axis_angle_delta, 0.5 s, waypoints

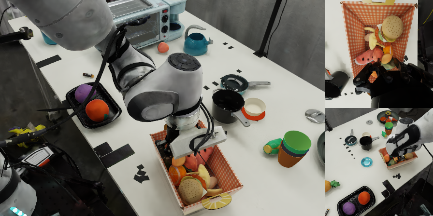R 418 -246 92, 0 -1 -100, -92 39 0, 54. Camera 56 -538 770, 50 49 -71, 70 -71 0

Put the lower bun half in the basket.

position: 0.0 0.7 4.6; rotation: 0.08 0.17 0.98 0.8; gripper: 5.4
